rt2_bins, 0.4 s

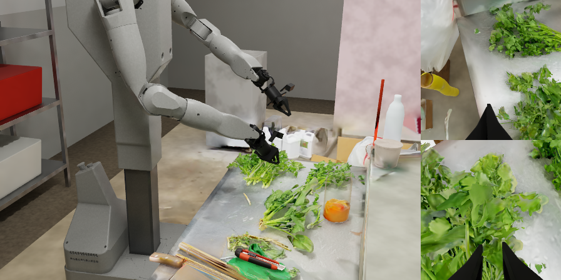R 601 42 69, 48 48 -74, 71 -71 0, 19. L 640 233 234, 66 -26 -70, -38 -92 -1, 0. Base. Head -17 66. Camera 696 -1954 893, -18 92 -34, 98 19 0

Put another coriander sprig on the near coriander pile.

0 128 128 128 128 128 128 164 128 128 128 128 128 128 255 128 128 128 128 128
